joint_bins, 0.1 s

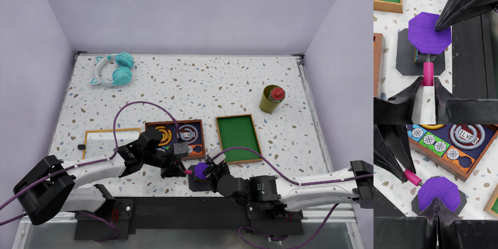R joints 87 52 22 -5 40 26, 110 -54 109, 67 59 -45, 65 -76 -2, 0. L joints -47 71 24 9 41 12, 118 21 82, -8 -88 -47, -97 -4 24, 14. Camera -170 24 964, 48 -1 -88, 0 -100 1

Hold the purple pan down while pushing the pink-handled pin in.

128 128 128 128 128 128 0 128 128 128 128 128 128 0
